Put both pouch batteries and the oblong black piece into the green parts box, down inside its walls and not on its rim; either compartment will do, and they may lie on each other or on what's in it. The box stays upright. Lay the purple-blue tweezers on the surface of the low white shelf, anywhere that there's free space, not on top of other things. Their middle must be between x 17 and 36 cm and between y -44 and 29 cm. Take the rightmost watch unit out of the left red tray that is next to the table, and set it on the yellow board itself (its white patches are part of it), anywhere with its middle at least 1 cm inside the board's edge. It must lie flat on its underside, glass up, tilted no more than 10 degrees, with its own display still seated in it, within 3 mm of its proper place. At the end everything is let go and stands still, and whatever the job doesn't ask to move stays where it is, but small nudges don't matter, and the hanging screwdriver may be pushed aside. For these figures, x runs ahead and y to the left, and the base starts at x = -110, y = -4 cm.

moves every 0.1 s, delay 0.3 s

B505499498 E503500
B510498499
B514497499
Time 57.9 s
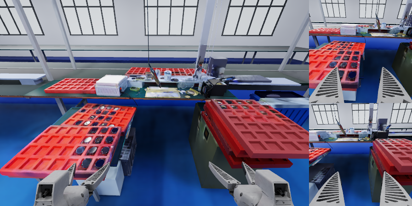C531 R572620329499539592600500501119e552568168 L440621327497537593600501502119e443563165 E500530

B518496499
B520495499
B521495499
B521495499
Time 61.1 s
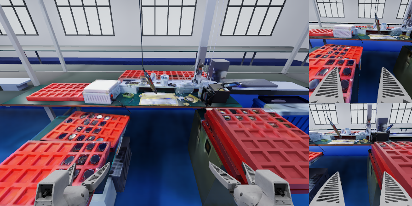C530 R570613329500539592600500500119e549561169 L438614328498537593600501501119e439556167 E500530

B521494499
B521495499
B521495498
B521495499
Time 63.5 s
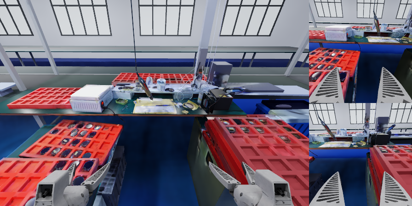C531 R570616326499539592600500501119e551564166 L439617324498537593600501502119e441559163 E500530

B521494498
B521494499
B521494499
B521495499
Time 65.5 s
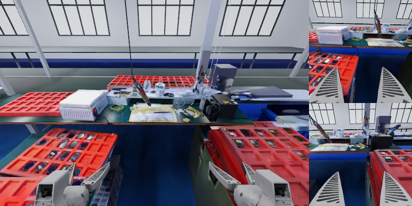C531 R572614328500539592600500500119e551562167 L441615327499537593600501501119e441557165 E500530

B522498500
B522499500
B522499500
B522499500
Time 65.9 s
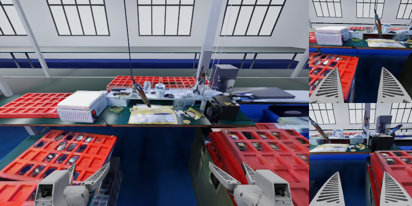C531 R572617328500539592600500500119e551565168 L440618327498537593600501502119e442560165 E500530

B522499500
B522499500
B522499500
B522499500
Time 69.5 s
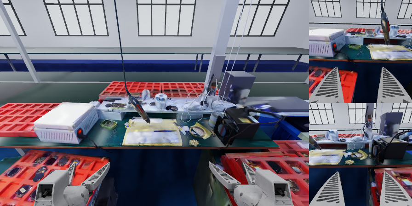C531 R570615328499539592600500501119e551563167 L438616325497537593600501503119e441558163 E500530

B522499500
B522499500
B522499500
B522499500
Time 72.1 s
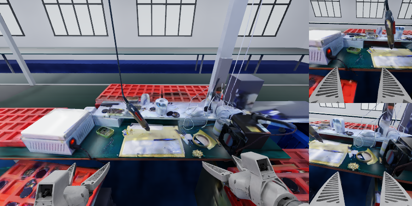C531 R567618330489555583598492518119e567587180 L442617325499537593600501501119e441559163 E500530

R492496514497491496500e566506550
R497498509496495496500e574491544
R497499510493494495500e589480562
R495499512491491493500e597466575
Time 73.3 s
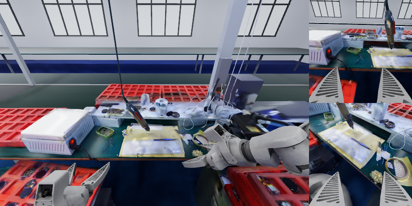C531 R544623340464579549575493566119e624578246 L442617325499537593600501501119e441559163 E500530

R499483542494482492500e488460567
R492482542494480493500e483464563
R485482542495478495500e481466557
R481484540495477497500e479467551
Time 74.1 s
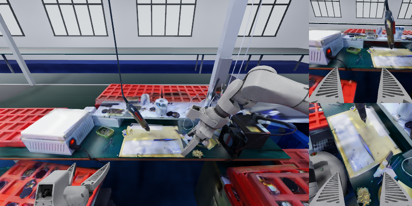C531 R540625357464592516540500592113e621555286 L442617325499537593600501501119e441559163 E500530

R486501516501488504463
R488502515501488504477
R488505515501488505467
R486506515502488507481
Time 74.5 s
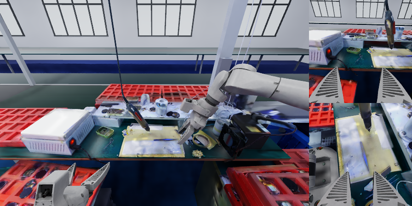C531 R535623366460591507519501598062e616550294 L442617325499537593600501501119e441559163 E500530

R486511510501491505487
R486516504500495503500
R490510500e495500504
R496506499e500497502
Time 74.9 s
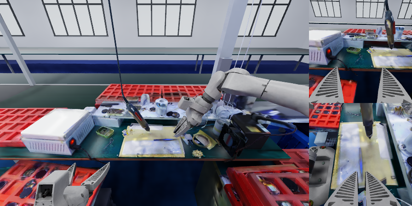C531 R530624372452588502504499600020e612552297 L442617325499537593600501501119e441559163 E500530

R499498502
R500498502
hold
hold
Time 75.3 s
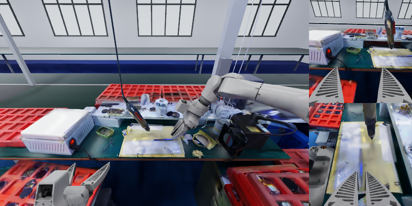C531 R527628372451587500501500600020e611553299 L442617325499537593600501501119e441559163 E500530

R493503499500499500500
R486506499500497500500
R484509498
R487511499
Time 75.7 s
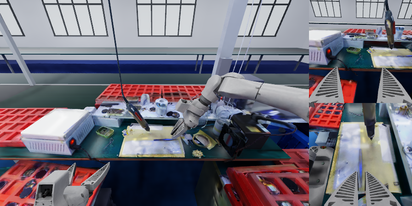C531 R527628372451587500500500600020e610553299 L442617325499537593600501501119e441559163 E500530

R493509499
R497507499
R499507499e500496501
R499507499e501495501
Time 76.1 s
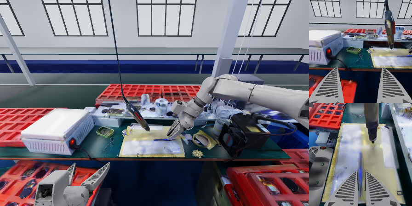C531 R522630372450587499498499600020e608554301 L442617325499537593600501501119e441559163 E500530

R499500502
R499499502501500500495
R499501500500500500495
R500501500500500500493
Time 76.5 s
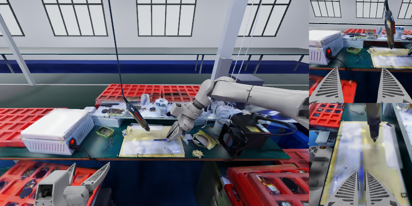C531 R521632372451587499498500600020e607553301 L442617325499537593600501501119e441559163 E500530

R500501500500500500494
R500501499500500500495
R500501499500500500495
R500501499500500500495
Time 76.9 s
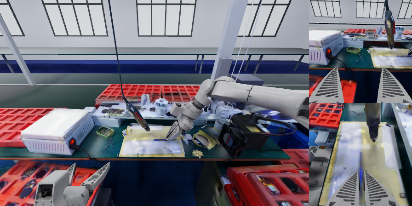C531 R521632372451587500498499600011e607553301 L442617325499537593600501501119e441559163 E500530

R500501499500500500495
R500501499499500500495
R500501500499500500495
R500499500500500500506
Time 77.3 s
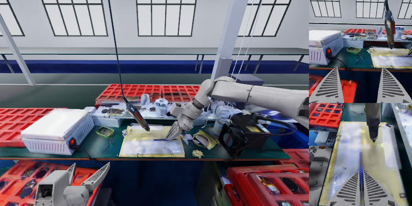C531 R521632372451587500498499600007e607553301 L442617325499537593600501501119e441559163 E500530

R500498499
R500495499
R501492501
R500491502
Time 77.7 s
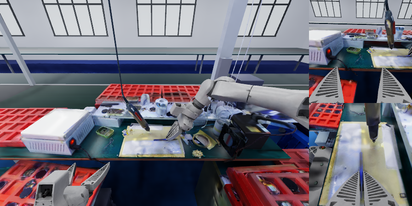C531 R521632372450587499498500600007e607553301 L442617325499537593600501501119e441559163 E500530

R500492502
R500494502e501492502
R500495502e501493502
R500495504
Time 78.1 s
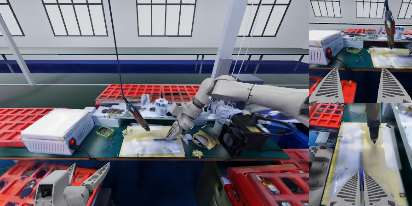C531 R521631371451587499498500600007e608552301 L442617325499537593600501501119e441559163 E500530

R500496503
R500497503
R500497502
R500498502
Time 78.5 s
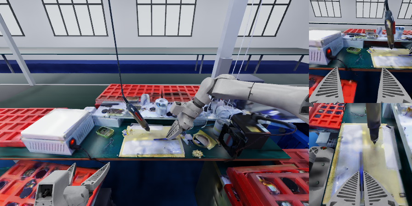C531 R521630371451587499498500600007e608551302 L442617325499537593600501501119e441559163 E500530

R500498501
hold
hold
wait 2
R502492502500503500500
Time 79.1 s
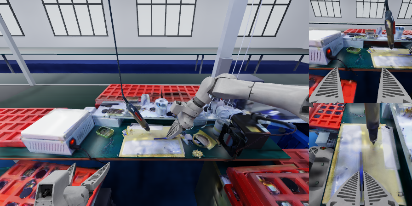C531 R521630372451587500498499600007e608550301 L442617325499537593600501501119e441559163 E500530

R505485504500505500500
R510466509500511499500
R513451512500517499500
R516440516500521499500
R518438518500523499500
R519440526500524499500
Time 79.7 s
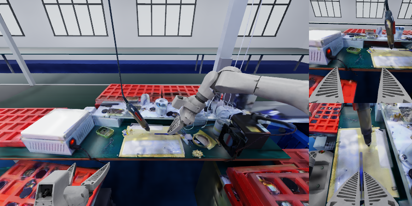C531 R523620374451587505509500600008e610546301 L442617325499537593600501501119e441559163 E500530

R519445532500525499500
R517458544500524499500e475485520
R516471551499522499500
R511492555499519500500
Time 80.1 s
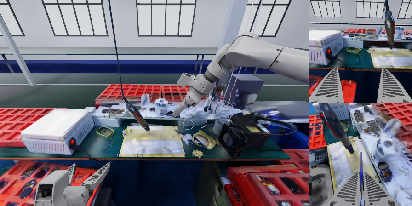C531 R528598381454587518536500593008e611538302 L442617325499537593600501501119e441559163 E500530

R508503558500517500500
R503525554499513499500
R499540551499509499500e455506516
R494552542499505500500e457512512
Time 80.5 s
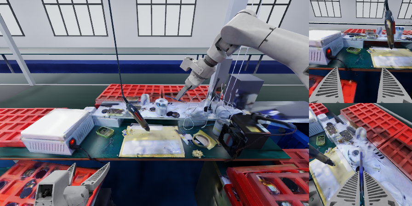C531 R535585405463587533566499575008e598533311 L442617325499537593600501501119e441559163 E500530

R491550536
R491543522
R493534510
R496525503
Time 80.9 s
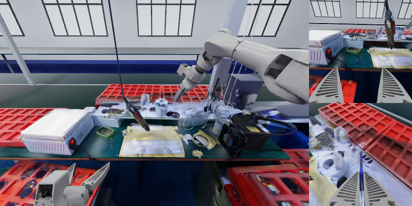C531 R537597423467587537574500567008e583535317 L442617325499537593600501501119e441559163 E500530

R499522500
R500514498499500499514
R502509498500500499513
R502505499500500499509
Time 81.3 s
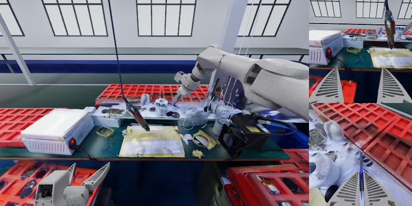C531 R534610430467587537574500567008e572540318 L442617325499537593600501501119e441559163 E500530

R502505498
R502504498
R501504498
R501503499
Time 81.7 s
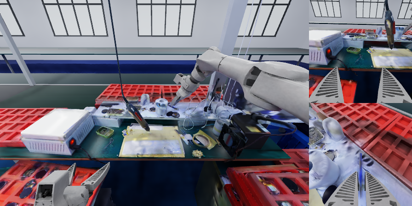C531 R534612430467587537574499567019e573541318 L442617325499537593600501501119e441559163 E500530

R502503499
R501502499
hold
hold
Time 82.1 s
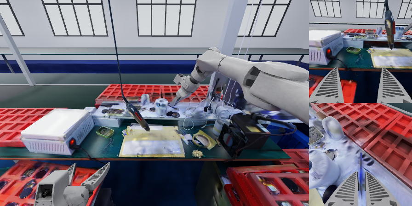C531 R534613430467587537574500567019e572541318 L442617325499537593600501501119e441559163 E500530

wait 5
R500493500 L502500505499504500500
R500486499 L505500510498507501500
R501477494501501501500 L511500525496516502500
R502472488503502502500 L515500536494523502500
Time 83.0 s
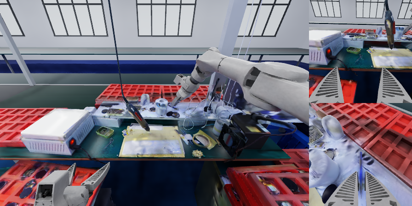C531 R534613429467587537574500567019e573541318 L441618325500537593600502500119e440561164 E500530

R507471480504502502500 L517497546493527503500
R511475473504502502500 L516497551492528505500
R513475464504503504500 L510498553493527507484
R514476456505504504500 L505498552493525508484
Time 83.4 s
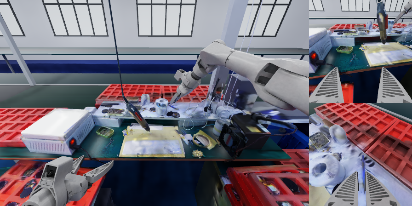C531 R533604426466585540575499566019e582540316 L445620334520546587597502476119e426574177 E500530

R518482448505505503500 L501500549493523508467
R517488443505504503500e552522459 L499500548493522508476
R517491445506504504500e554513453 L495501549494521509462e459443588
R518488451507505504500 L492499551494520510477e472437588
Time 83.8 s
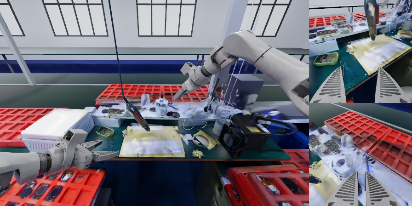C531 R535591415462580547578499563019e598545310 L450622349543556570584503446101e399584211 E500530

R515495465504504502500 L488498549496518511468
R511500477502503501500 L486491551498515509482
R505499491e514492483 L491490543501509506488
R502500498e508491492 L499488535503504503500
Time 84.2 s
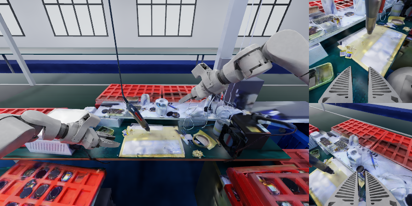C531 R540584391460573556581499558019e618551292 L453629366556571542559501420044e384565250 E500530

R501494502 L504494516
R500494503 L503496507
R499497501 L500498502
R498498501
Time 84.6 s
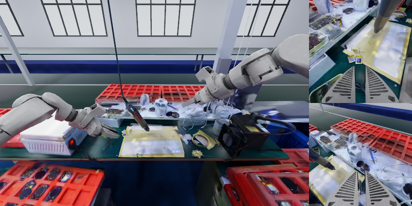C531 R542585386461572557582499557019e624550285 L451629378555576534549503413028e385556268 E500530

R499498501
hold
hold
hold
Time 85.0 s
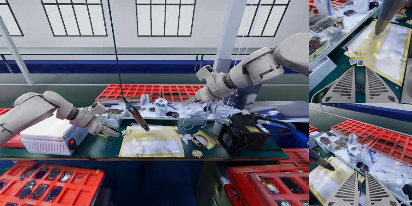C531 R542584387461572558582499557019e624549285 L452628379556575535549504413028e386556270 E500530

hold
L507505503
L513510507
L514510509
L511508509
L506506506
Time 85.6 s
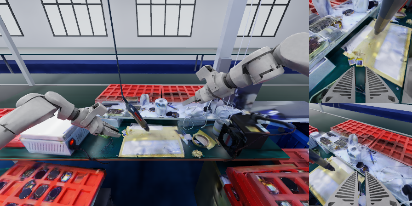C531 R542583387461571558582499557019e624549285 L453630380556576534549504413028e386557270 E500530

L503505504
L501504503
L502503503
L504501505
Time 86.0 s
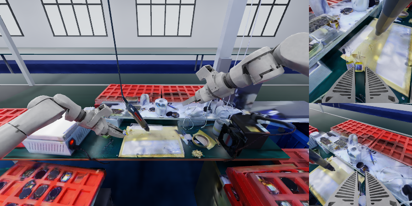C531 R542583387461571558582499557019e624549285 L457633382556575534549504413028e388560273 E500530

L507500505
L508500505
L507501504
L503501503500499500495
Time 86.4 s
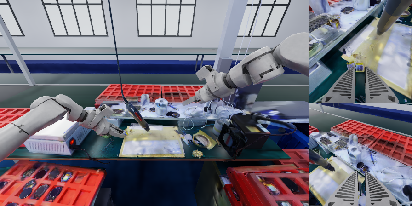C531 R541583387461571558582499557019e624549285 L458634383556576535549504413028e389561274 E500530

L500502502500498500495
L499502501500499500492
L499502500500499500492e498496500
L499501500500499500492e498495500
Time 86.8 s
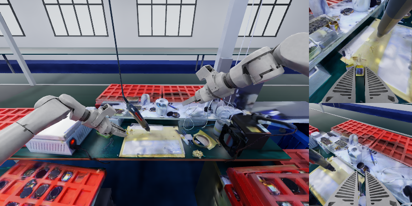C531 R542583387461571558582499557019e624549285 L461634384556575535549504413024e390561276 E500530

L499501500500500501492
L499501501500500501492
L499501501500500500495
L498501500500499500495
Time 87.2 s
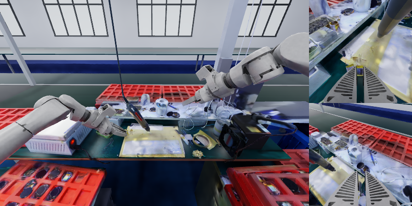C531 R542583387461571558582499557019e624549285 L461634384556575535549504413018e390561276 E500530

L499497500500499500506
L499493500
L500487500
L501481500
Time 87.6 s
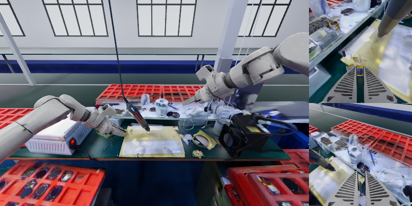C531 R542583387461571558582499557019e624549285 L461634384556575535549504413018e389560276 E500530

L502483500
L502486500
L502491500
L502494500
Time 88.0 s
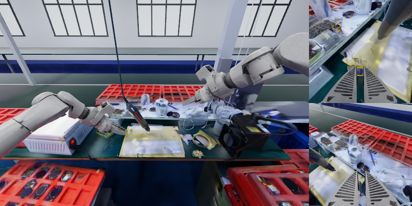C531 R542583387461571558582499557019e624549285 L460630384555576536550504414018e389559276 E500530

L502497499
L502498499
L502498499
L502498499
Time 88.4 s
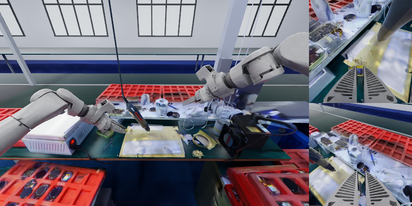C531 R541583387461571558582499557019e624549285 L460628385555575536550505414018e389558276 E500530

L502498499
hold
hold
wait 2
L494498500500498500500
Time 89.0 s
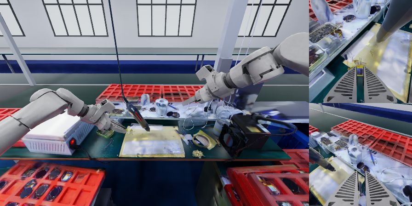C531 R541583387461571558582499557019e624549285 L460627384555575536550504413018e389558276 E500530

L488496500499496500500
L471496501499490500500
L458495502499484500500
L451505499498482500500
L452513496497483500500
L466516496497488500500
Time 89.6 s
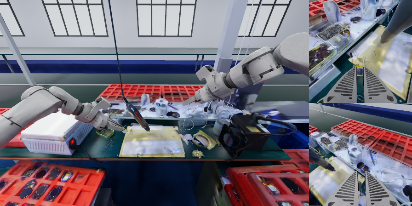C531 R542583387461571558582499557019e624549285 L453623386553574541558504419018e387557273 E500530

L479515496498492500500
L491508498499496500500
L497506498
L501502500
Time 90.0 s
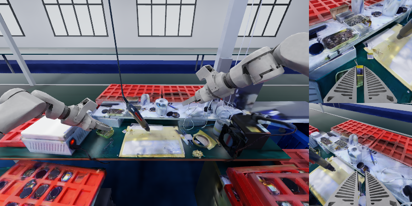C531 R541583387461571558582499557019e624549285 L437625386544575549573502432018e385558265 E500530

L501502500
L500502500
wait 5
L500505500
L500510500
L499508500500500500514
L498503501500500500507
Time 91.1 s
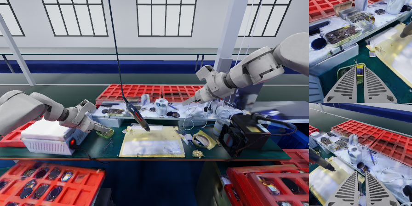C531 R541583387461571558582499557019e624549285 L435627385542576550575501434018e385559264 E500530

L498500501
hold
hold
hold
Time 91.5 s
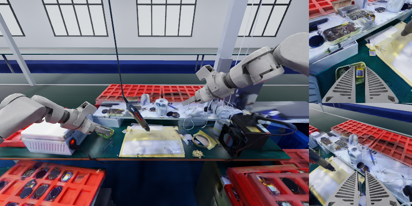C531 R541583387461571558582499557019e624549285 L436629385543576549575501434026e385560264 E500530

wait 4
L502493500501500500500
L505487500
L519487498503500498500
L533486497506500496500
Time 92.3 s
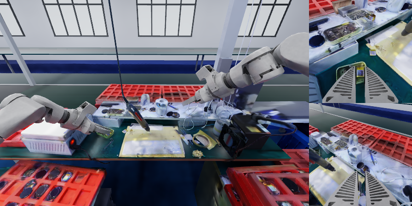C531 R541583387461571558582499557019e624549285 L436629385543575550575501434025e385560264 E500530

L539502493506501495506
L537514493506502495506
L528518498504502496500
L518518503502501498500
